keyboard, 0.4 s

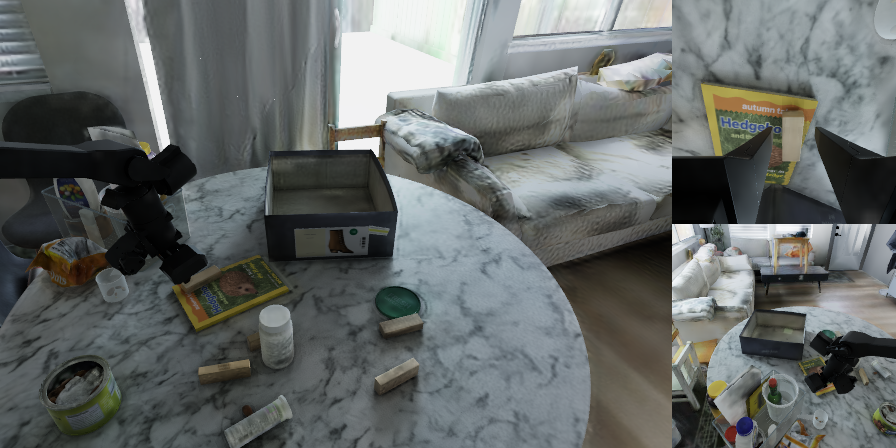R -275 508 585, 14 98 14, -70 0 71, 39. Camera 565, 1 56 83, 100 -2 0

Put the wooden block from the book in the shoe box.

> f26 w2 x1
